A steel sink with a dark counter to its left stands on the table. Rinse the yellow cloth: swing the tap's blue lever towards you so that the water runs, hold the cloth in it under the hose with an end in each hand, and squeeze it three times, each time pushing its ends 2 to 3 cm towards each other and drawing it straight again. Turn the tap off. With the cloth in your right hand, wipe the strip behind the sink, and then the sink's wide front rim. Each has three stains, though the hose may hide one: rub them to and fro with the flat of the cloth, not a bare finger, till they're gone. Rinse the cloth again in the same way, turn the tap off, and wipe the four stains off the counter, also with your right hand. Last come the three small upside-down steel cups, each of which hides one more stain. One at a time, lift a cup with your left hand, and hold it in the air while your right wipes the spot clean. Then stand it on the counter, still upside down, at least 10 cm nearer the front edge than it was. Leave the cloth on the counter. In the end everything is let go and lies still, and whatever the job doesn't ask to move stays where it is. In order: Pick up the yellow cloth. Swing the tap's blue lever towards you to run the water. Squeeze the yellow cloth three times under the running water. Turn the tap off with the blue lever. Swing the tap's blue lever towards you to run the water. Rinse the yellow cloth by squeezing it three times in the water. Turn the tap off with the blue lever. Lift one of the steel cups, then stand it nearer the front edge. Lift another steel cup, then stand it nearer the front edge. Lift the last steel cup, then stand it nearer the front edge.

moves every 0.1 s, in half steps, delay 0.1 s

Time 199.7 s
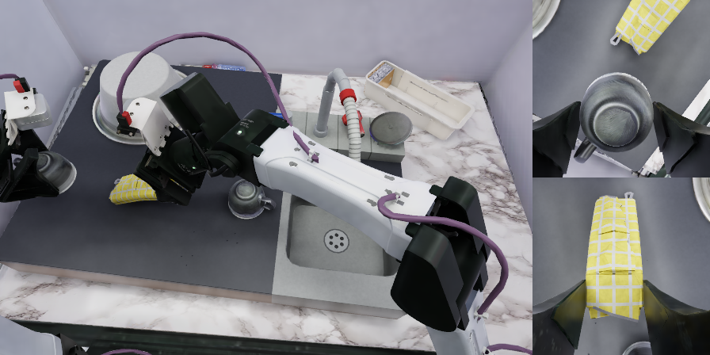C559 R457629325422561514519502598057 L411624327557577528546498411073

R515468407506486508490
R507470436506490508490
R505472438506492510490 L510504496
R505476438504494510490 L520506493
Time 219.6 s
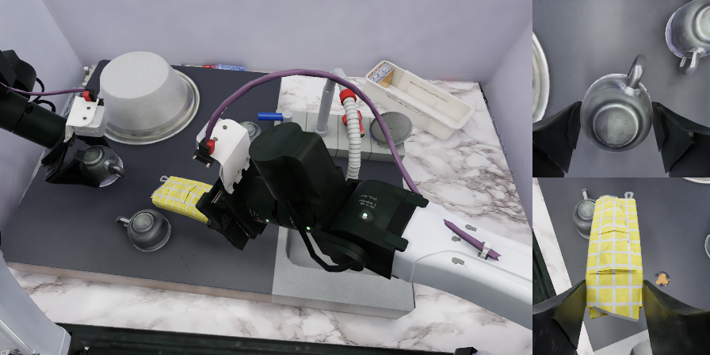C559 R484617310424551541547500588058 L426633337564577502504499400071

R491556595502532500490
R490530575504526504490
R489528567504524504490
R489526559504520504490
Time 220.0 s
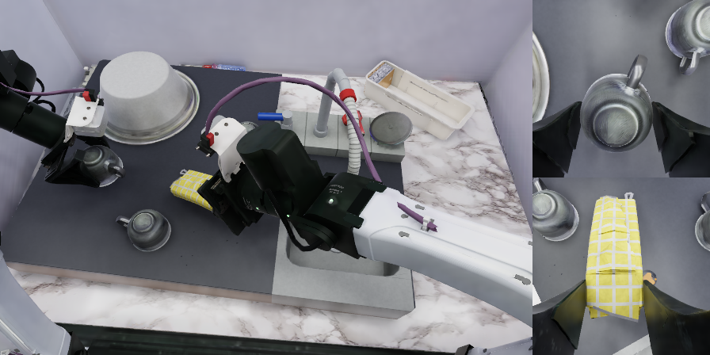C559 R484627319432556547556500583058 L426633337564577502504499400071

R489532559504520502490
R493536554502518500490
R494530546502516500490
R496520538502514502490
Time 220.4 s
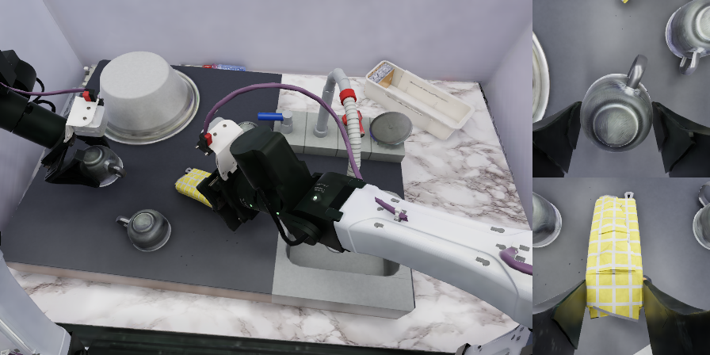C559 R483633323435558549561500580058 L426633337564577502504499400071

R494514534504512504490
R495512530504510504490
R497516530504510502490
R499520528502510500490
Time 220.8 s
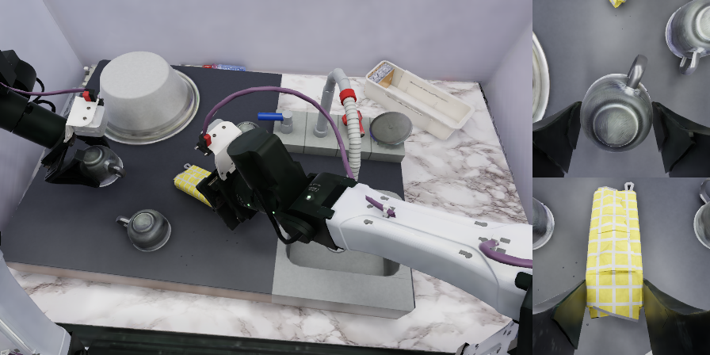C559 R482637325437559550562500578058 L426633337564577502504499400071

R501524528502510500490
R501524526502510500490
R501518526502510500490
R503514524502510500490
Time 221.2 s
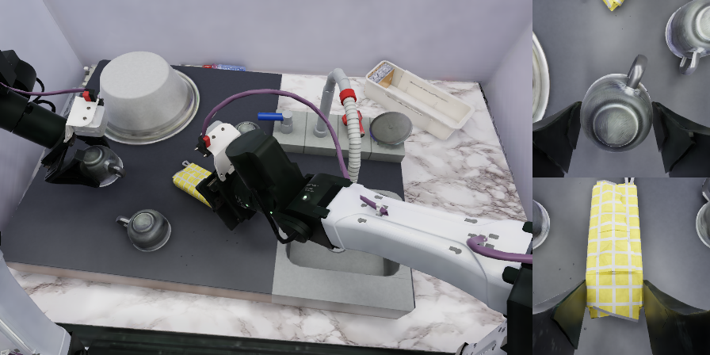C559 R482639326437560550562500578058 L426633337564577502504499400071

R503512522502510500490
R503510522502510500490
R503510522502510500490
R503510522502508502490
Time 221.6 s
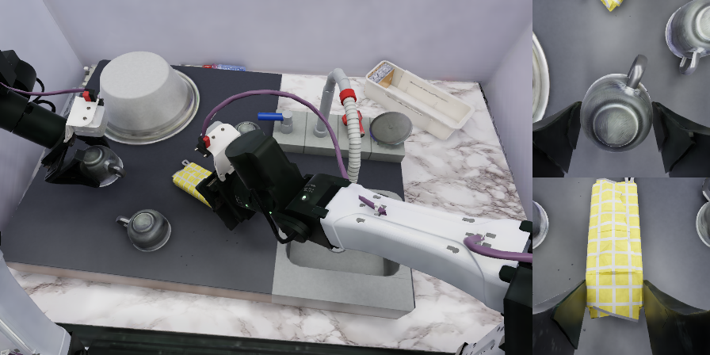C559 R482639326438560550563500578058 L426633337564577502504499400071

R503506520502508502490
R501500516502506502490
R500496508
hold
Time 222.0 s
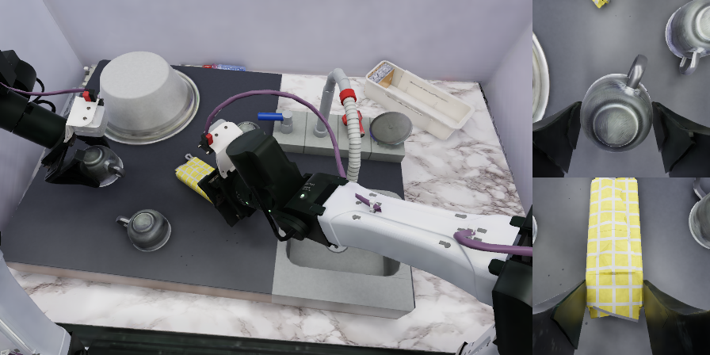C559 R483641328440560553566499575058 L426633337564577502504499400071

hold
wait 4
R498514498
R498530498498498498490
R502540498
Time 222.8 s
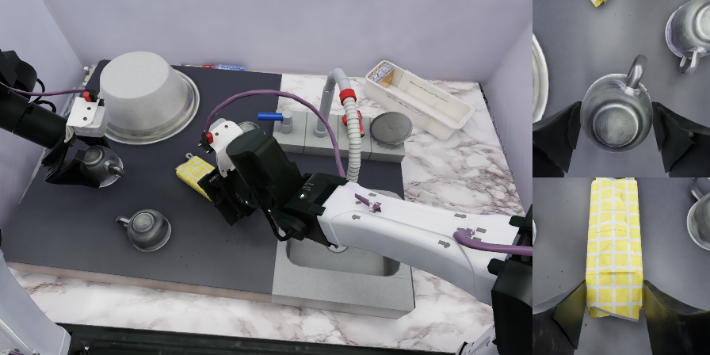C559 R482640329440559554566499575058 L425634337564577502504499400071

R508550496
R526552491
R543554486498498496490
R563550483496498494490
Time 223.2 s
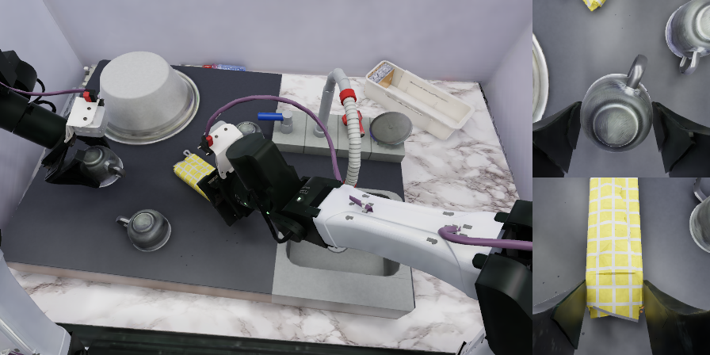C559 R481643330439558554566499575058 L425634337564577502504499400071

R573532482
R583522478496496494490
R587522476496496492490
R573522472496494490490
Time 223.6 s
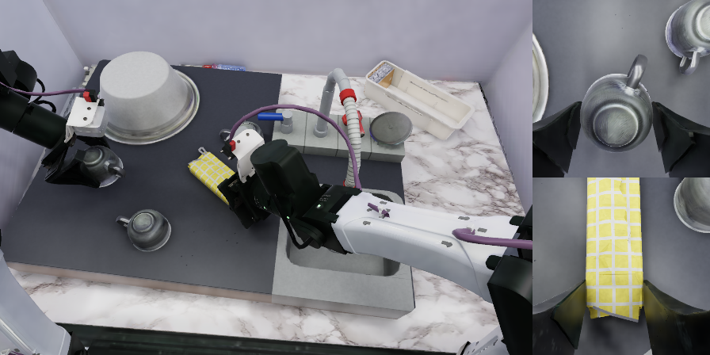C559 R491646330440557556568500573057 L425634337564577502504499400071

R555522469496492492490
R527520471496490492490
R509518474496490492490
R489516477496490492490
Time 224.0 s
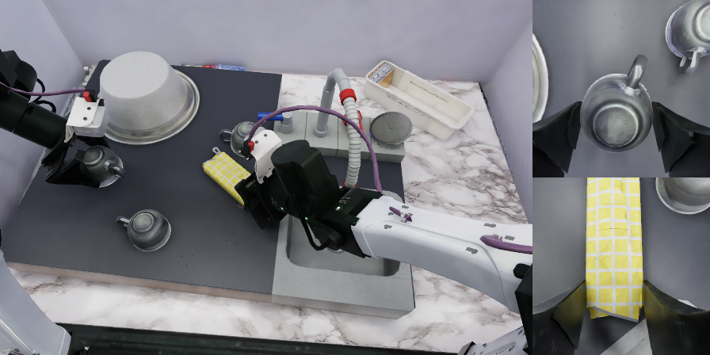C559 R496646330441557557569500572057 L425634337564577502504499400071

R475514479496490492490
R463514484496492492490
R451516486496492492490
R453516486496494492490
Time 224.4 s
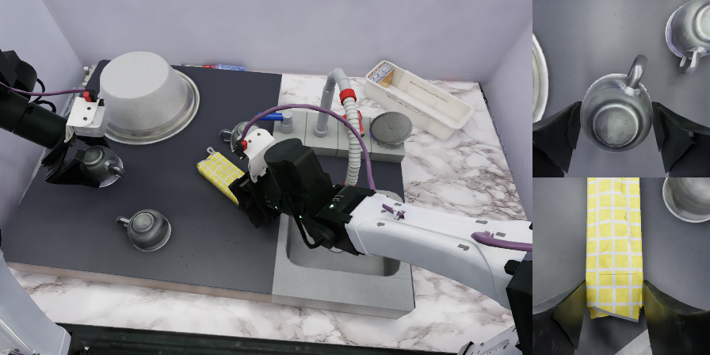C559 R492646330439557556568500574057 L425634337564577502504499400071

R459518488496498492490
R467516490494500492490
R473516489494500494490
R487516487494500494490
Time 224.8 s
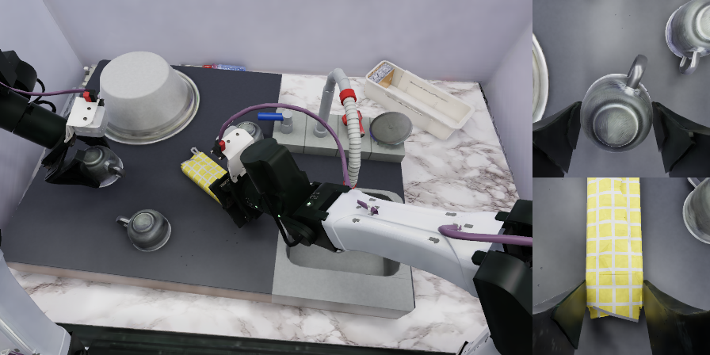C559 R485646331439557555566499575057 L425634337564577502504499400071

R499518484494500492490
R521520483494498492490
R539522480496498492490
R561522479496498492490
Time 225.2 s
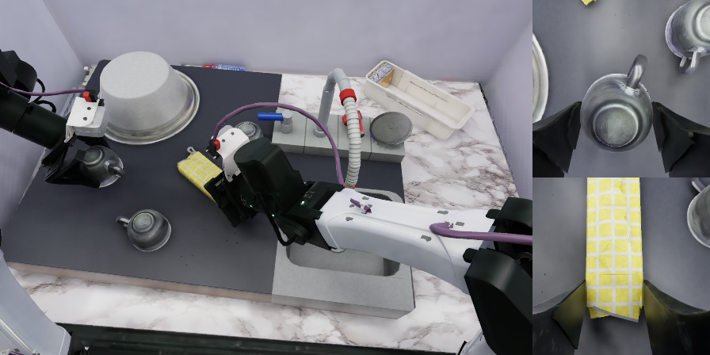C559 R483646331439557555567499574057 L425634337564577502504499400071

R577522470494496492490
R589522472494496492490
R587522472494496492490
R565522471496492492490
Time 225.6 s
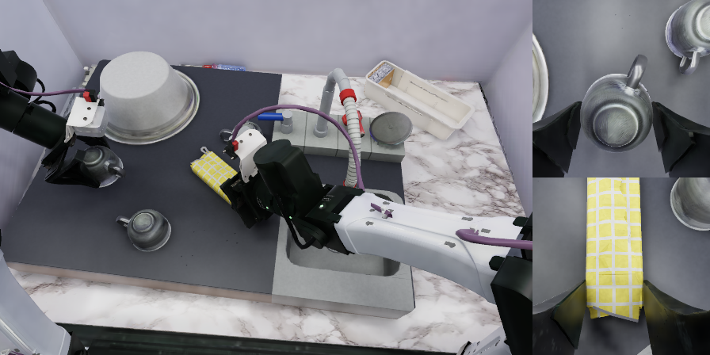C559 R492646331440557556569500573057 L425634337564577502504499400071

R547520470496492492490
R519518473496490492490
R501516474496490492490
R485516477496492492490
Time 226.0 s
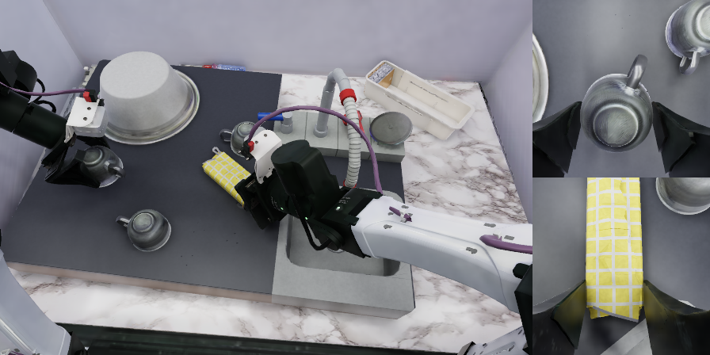C559 R496646330440557557569500572057 L425634337564577502504499400071

R471514479496492492490
R459514486496492492490
R451516486496494492490
R455516488496496492490
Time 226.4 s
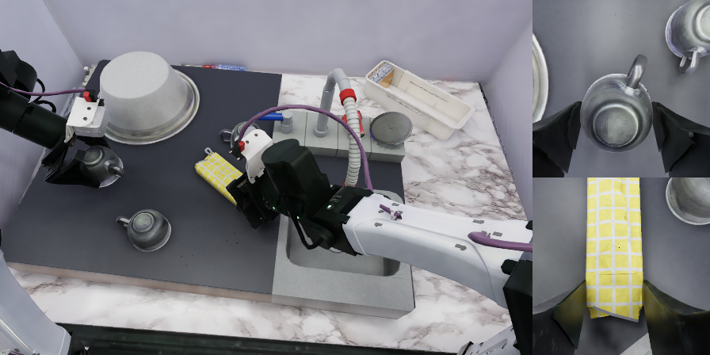C559 R492646330439557555567500574057 L425634337564577502504499400071

R461518488494498492490
R469516489494498492490
R477516489494500494490
R487516487494500492490
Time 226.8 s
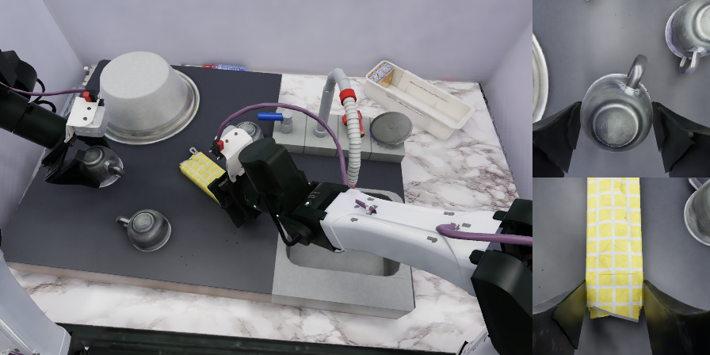C559 R484646331439557555566499575057 L425634337564577502504499400071

R493518484494500492490
R497504484496498494490
R501494484
R503482484498498498490 L506498496
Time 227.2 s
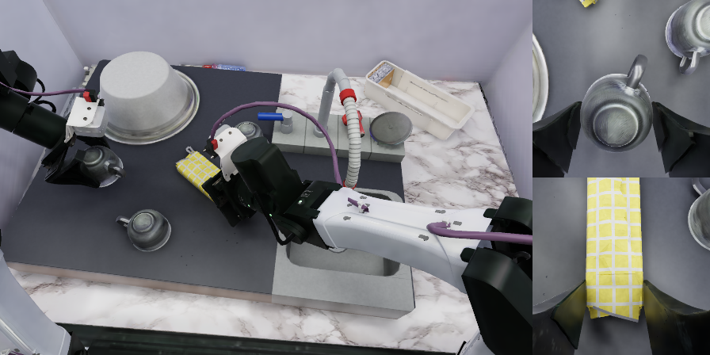C559 R483646331439557555567499575057 L425634337564577502504499400071

R503474484 L512498493
R505470484 L514496491
R505464484500498500490 L514490495
R505460484 L514484499506500500490
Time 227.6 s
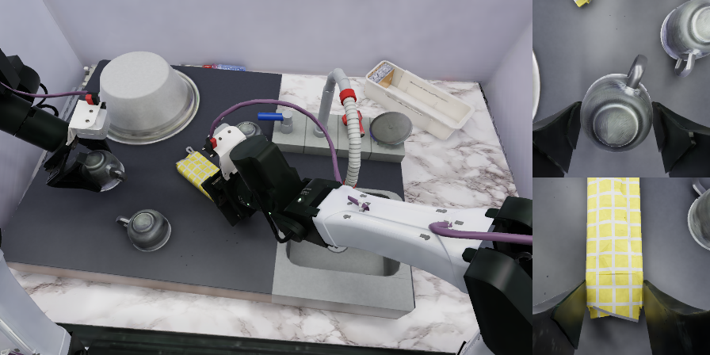C559 R483646331440558555567499574057 L426635336564576499504495400071

R505456484502498502490 L514482499508500502490
R503454484 L514480499510500502490
R503454484502498504490 L514476499510500502490
R503462484 L512472501512500501490
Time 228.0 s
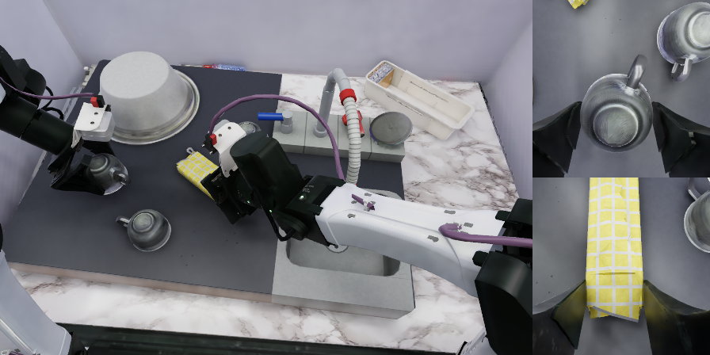C559 R483643331439558555567499574057 L428636335565576498505493400071

R505468482 L508472504512500501490
R503474484 L506474504512500501490
R503476484 L504476506512502501490
R503478484 L504476506512502501490
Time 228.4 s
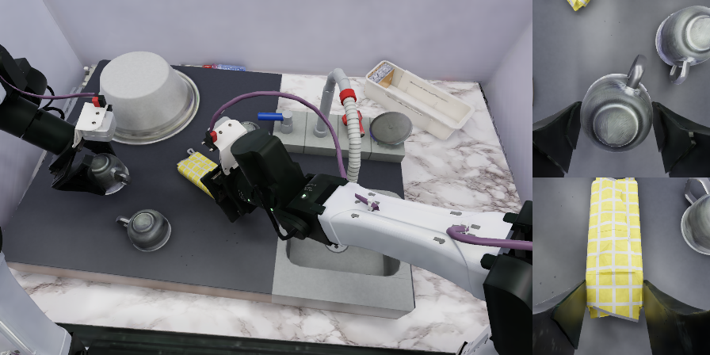C559 R483641331439557555567499574057 L428636334564576498505493400071

R503478484 L506476504512502501490
R503478486 L504478504512502501490
R502484490 L504484504508502500490
R502498494 L502494504
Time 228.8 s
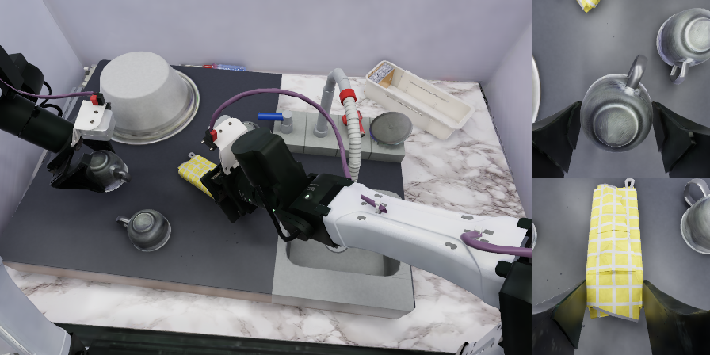C559 R483639330438556555566499575057 L429634335564577500504497400071

R502508498 L502504504
R502510498 L502504504
R500508500 L500504504
R500508500 L500504504
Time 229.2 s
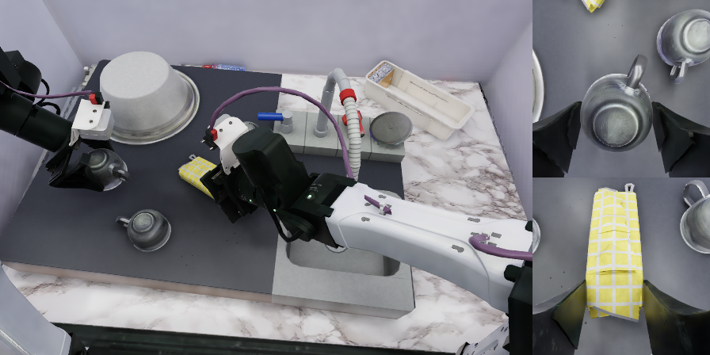C559 R483637329438556555566499575057 L429632335563577502504499400071

R500508500 L502504504
R500508500 L500504504
R500506500 L500504504
R500508500 L502504504
R500506500
R500506500
R500506500
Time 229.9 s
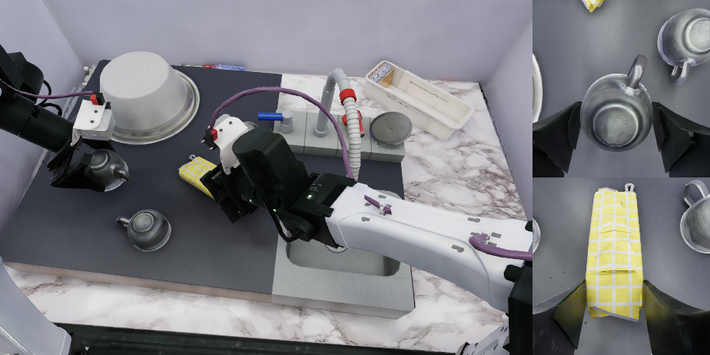C559 R483637329438556555566499575057 L429633335564577501504498400071

R500506500
R500506500
R500506500
R500506500
R500506500
R500506500
R510488492502502500490 L525494485
R521470483504504502490 L551488469
R531454474504504504490 L572484458
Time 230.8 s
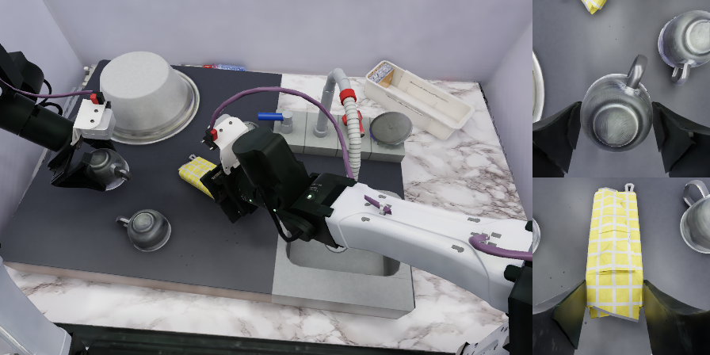C559 R483637329438556555566499575057 L430633335564577500503498400071

R550450461504506504490 L582474450
R562448453506508506490 L580466454506492500490
R572460448504510504490 L576470456504490500490
R560478457502510500490 L557482469502490500490
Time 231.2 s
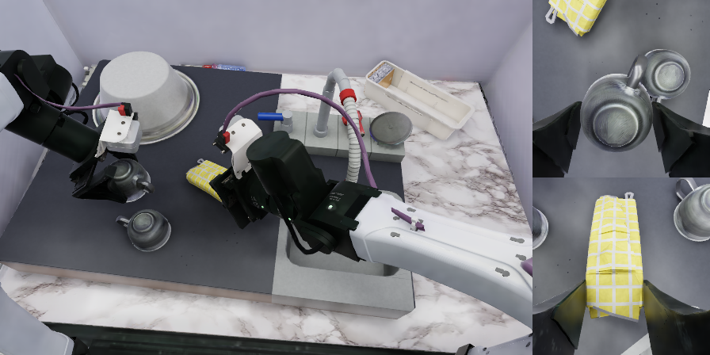C559 R489632324438553557567499574057 L443630327564577498499498400071

R560490457500510500490 L557486473502488500490
R566498455500512498490 L561488473502488500490
R579504444500512496490 L570486464502490500490
R566496457500510498490 L559482471504490500490
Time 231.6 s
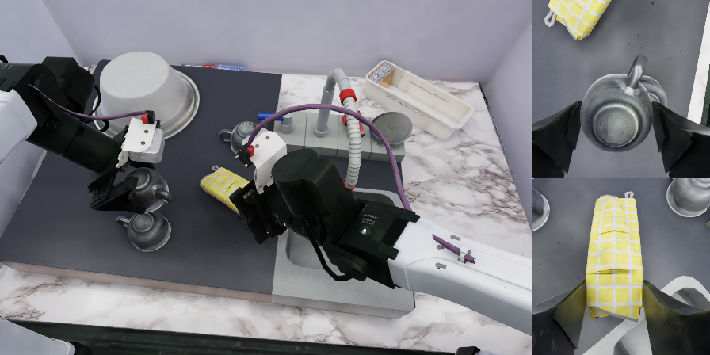C559 R497631317440553559570500571057 L453628321564577497500497400071

R566490461502512500490 L555482475504488502490
R572496460500514498490 L557486475502488502490
R584508452498516496490 L567488471502488502490
R572508460498514496490 L553490477504490504490
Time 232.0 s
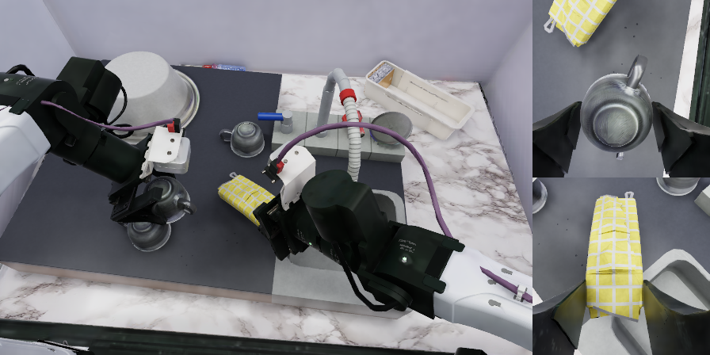C559 R506629310441551562573500569057 L465625314565576496499496400071

R575506474500516496490 L549490482506486506490
R579512486498520494490 L549490486508484506490
R591516487498522492490 L561494481508484506490
R576514492498518494490 L547494488508486506490
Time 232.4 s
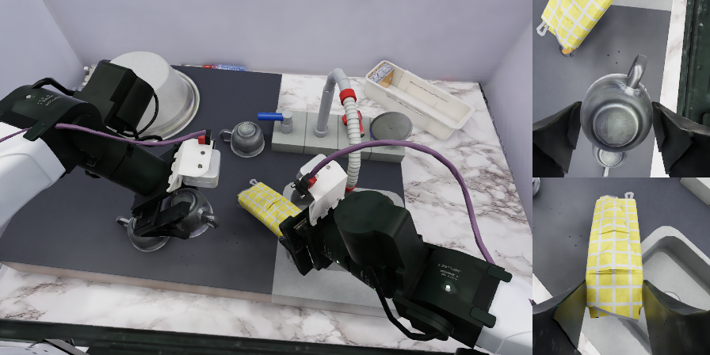C559 R515628306444551566576500565057 L475623307565576494498494400071

R575512516498522494490 L548502494510484504490
R574516536496526494490 L552510497510482504490
R572520542496526492490 L554514497512484503490
R558518539496520494490 L554532499512486501490
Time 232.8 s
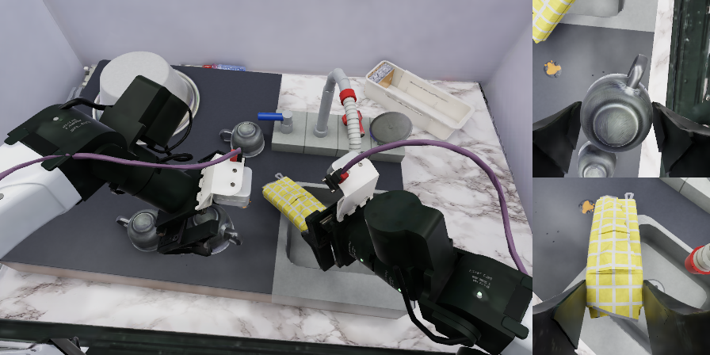C559 R525627309452550572583500556057 L484624301563577493498492400071

R540516530496514494490 L543544512516482499490
R527516521498508494490 L527544521516482499490
R515514511498502494490 L518540531518482497490
R508508504 L516530537520486493490
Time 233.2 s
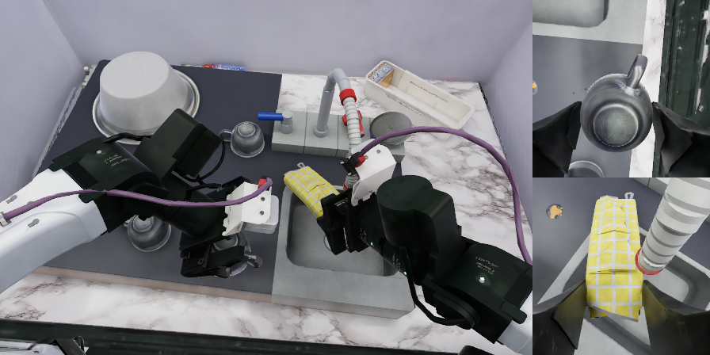C559 R531629314460552575588500547057 L490632296561579491499490401071

R506504502 L512530539522486493490
R506504502 L508526536520488495490
R506504502 L508518536520488495490
R506504502 L510504536520490493490
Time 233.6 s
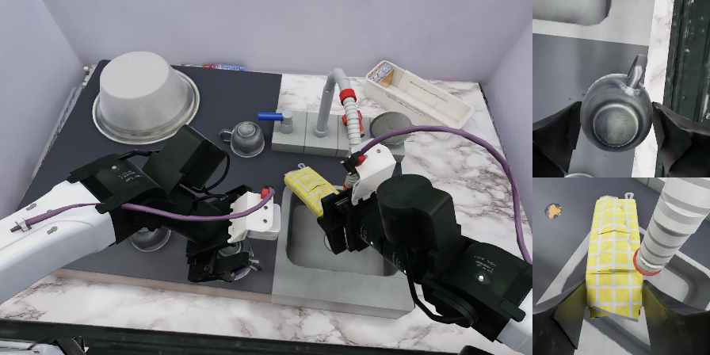C559 R531629314459552575588500548057 L490638296561579492500490401071

R506504502 L508504534520490495490
R504504500 L508506532518490495490
R502504498 L505512530518490497490
R502504498 L503514528516490497490
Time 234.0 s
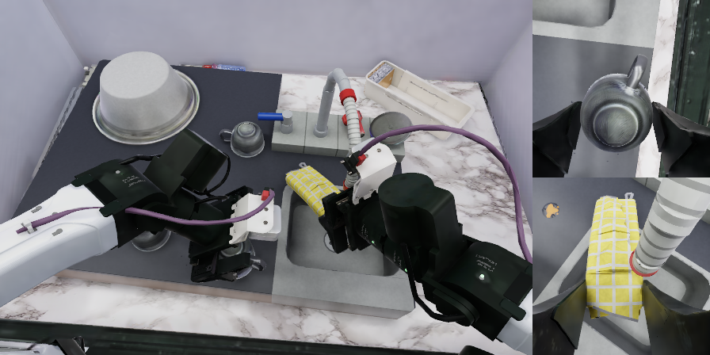C559 R532629315460552575588499548057 L491640297562578494501491400071

L503512528516490497490
R500504498 L505506530518490497490
L505500530518492495490
L505498530518492497490
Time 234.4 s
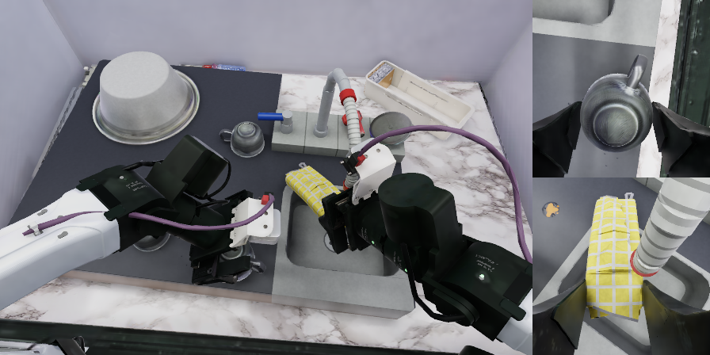C559 R532629315459552575587498548057 L491642297562578494501491400071

L503496530516492497490
L503496528516492497490
L503496528516492497490
L503496526514492497490
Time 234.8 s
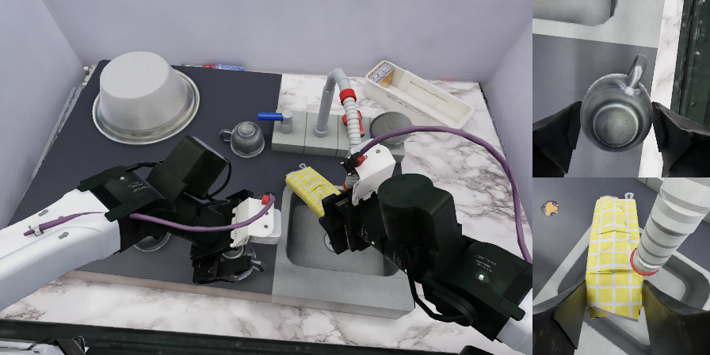C559 R532629314460553575587498548057 L491642297562578495501492400071

L503494520512494495490
L505492516508496496490
L504494510506498498490
L502496506
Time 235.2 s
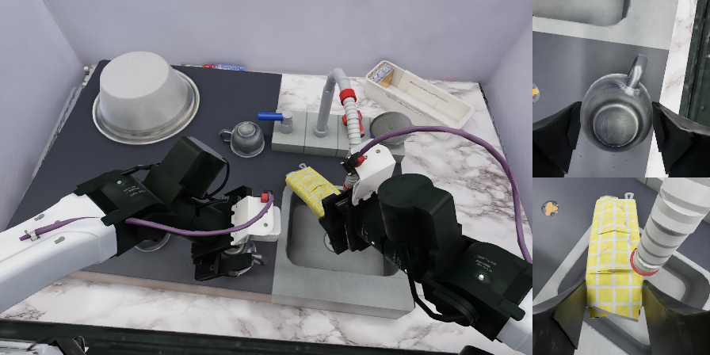C559 R532629314460553575587498548057 L491642300563578501504498400071

hold
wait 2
L492488498
L484476501
R494500490500496500490 L456462502
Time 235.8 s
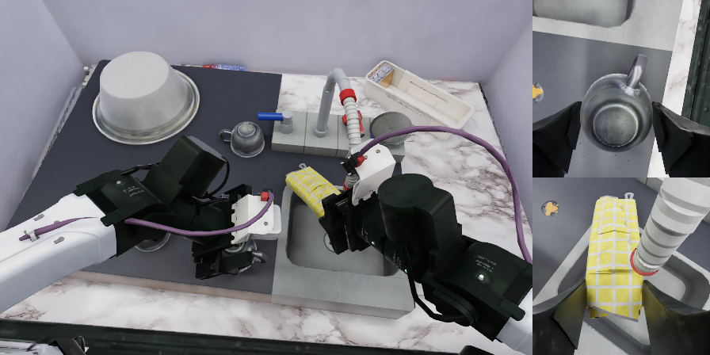C559 R532629314460553575587498548057 L491642300563578502505499400071

R485500483500492502490 L434450505
R481500477500492500490 L426446506
R468498464500484502490 L422454498498506496490
R458494452500480502490 L419464490494510498490
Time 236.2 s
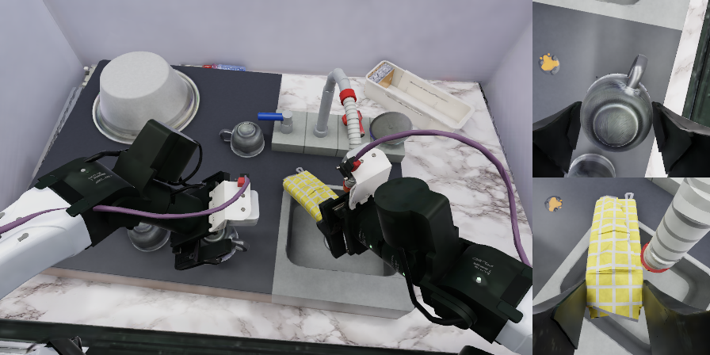C559 R531630313458553574586498550057 L483637303562578507509501400071

R451494444500476502490 L413470486492512498490
R462496456500482502490 L433474485492514496490
R458494466500482502490 L437474481494516494490
R453492476500482502490 L435472479494516494490
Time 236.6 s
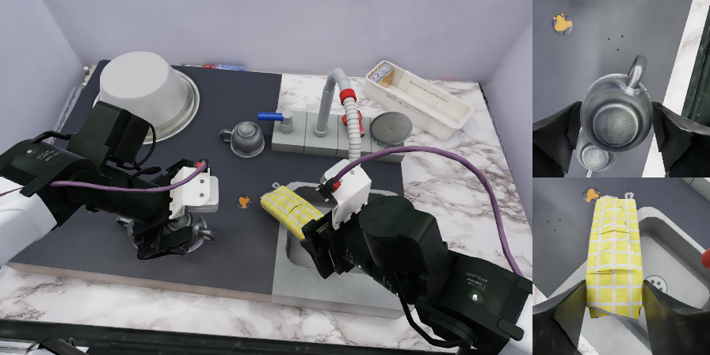C559 R522630305448553567578498562057 L469632306561579508511501401071

R437488475500476502490 L423468482494514494490
R445484485500480502490 L445472483494514494490
R437462513504480506490 L459478478492516492490
R426436542509482512490 L469486474490516491490
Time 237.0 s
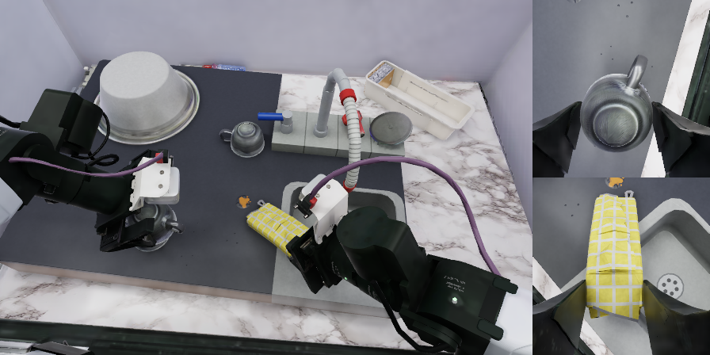C559 R517635300445558560572498569057 L457628307560579509510504401071

R417428556511482511490 L469488476488514491490
R421428570511482511490 L477490481488508491490
R432430579511486511490 L497492478488510491490
R438428587511488511490 L511496477487510489490
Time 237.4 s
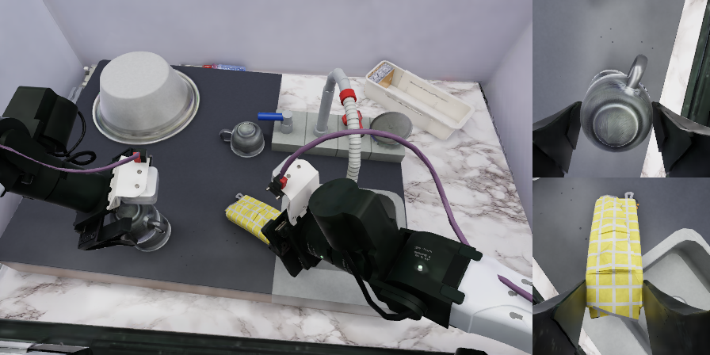C559 R507631307440559555567499574057 L451627307560580508508504400071

R451436566511490511490 L513496479487508489490
R451438566511490511490 L511496483487506489490
R453442570510490509490 L511496483487504489490
R448438587510492509490 L509496486490502491490
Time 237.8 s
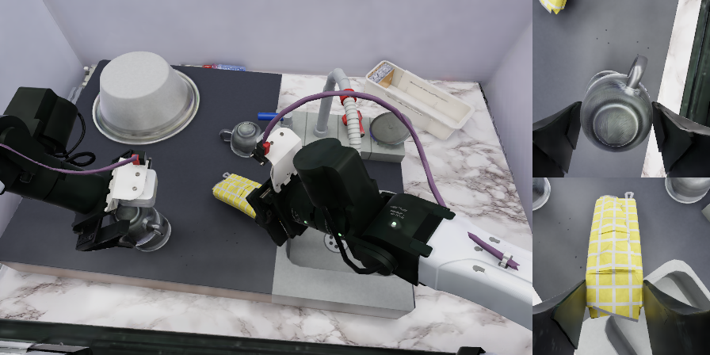C559 R502627316438558553565500576057 L451627306561579505505502400071

R449454595508492506490 L507496488492502492490
R450468591506492504490 L505496490496502496490
R459478570506492502490 L502498496
R469504556502492500490
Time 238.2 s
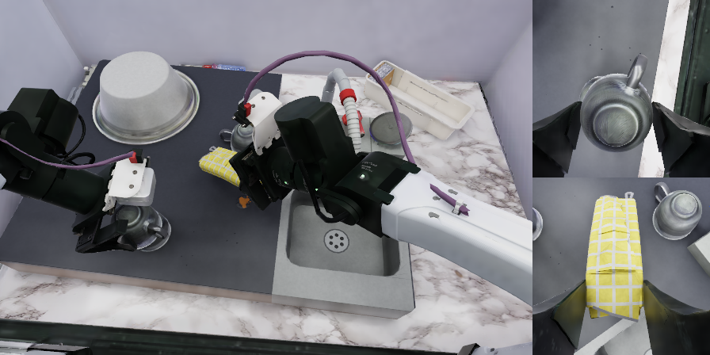C559 R495624329437556554565500576057 L452626305564577501504499400071

R474522545502492498490
R478536537500494498490
R482538531502494498490
R483522525506494502490
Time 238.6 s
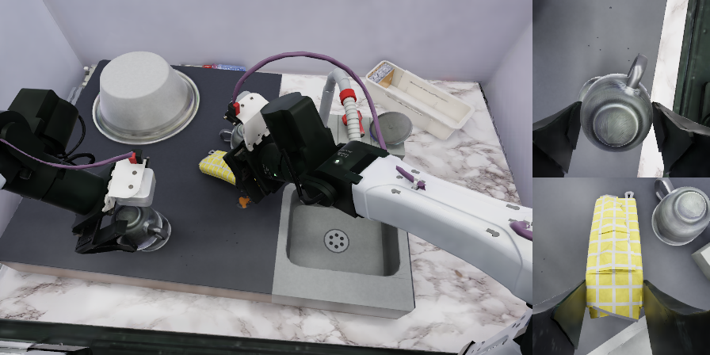C559 R493634335439562550564501577057 L452626304564577501503498400071

R485512521508496504490
R489512517508496504490
R493522512
R495526510502496500490
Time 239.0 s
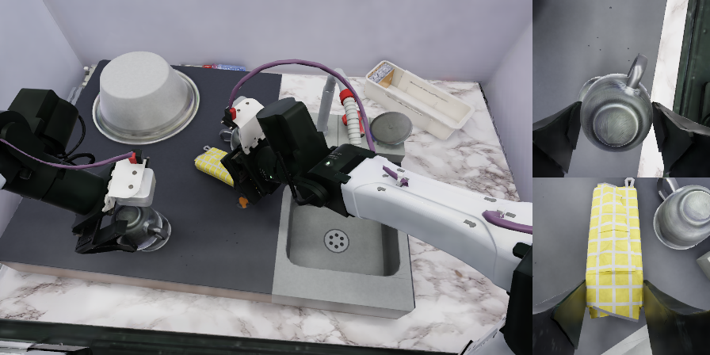C559 R491638336439562549563500578057 L452626304564577501503498400071

R495522510
R495514510
R495510510
R495512510504498502490
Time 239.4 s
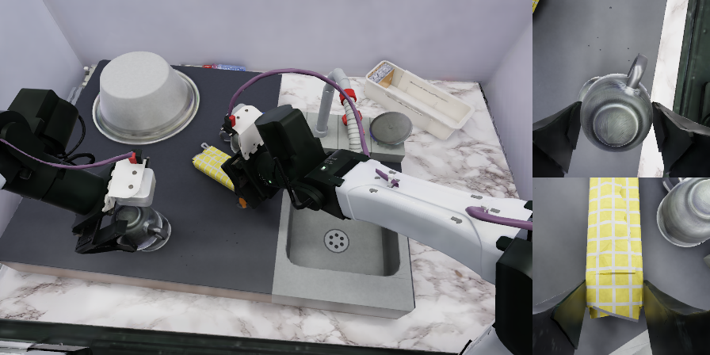C559 R491642336439563549563500578057 L452626304564577501503498400071

R495516510
R496514510
R498508508
R496502508
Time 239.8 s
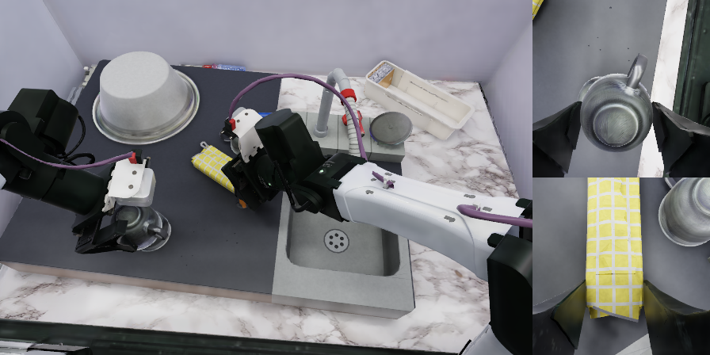C559 R491644336439563549563500578057 L452626304564577501503498400071

R496498510
R496498508
R496498508
R498500508
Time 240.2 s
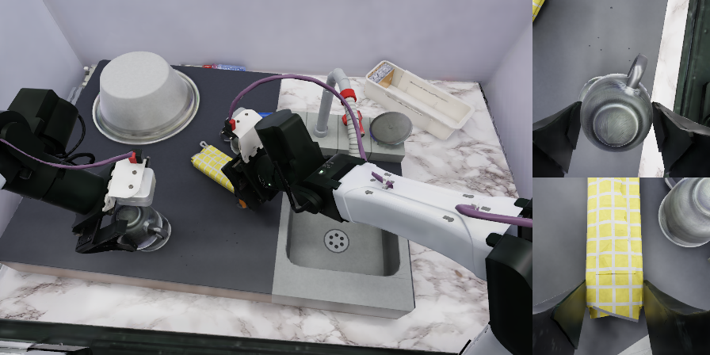C559 R491644337439562549563500578057 L452626304564577501503499400071

R498500506
hold
hold
hold
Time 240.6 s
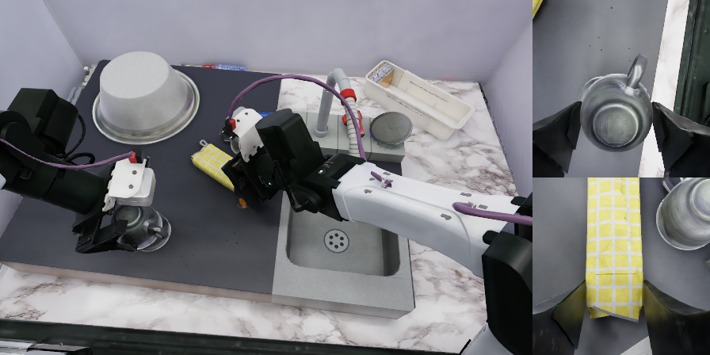C559 R491644338439562549562499578057 L452626305564577501503499400071

hold
R500502500
R500506500
R500514498
R500524496
R499532486
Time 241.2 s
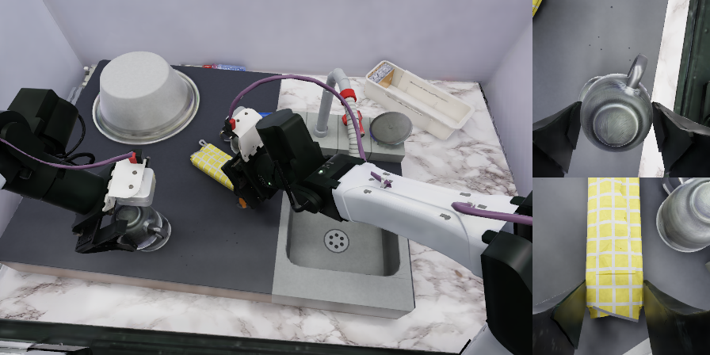C559 R491644338438561549562499578057 L452626305564577501503499400071

R499536478
R496530462
R497528446
R502528428494502492490
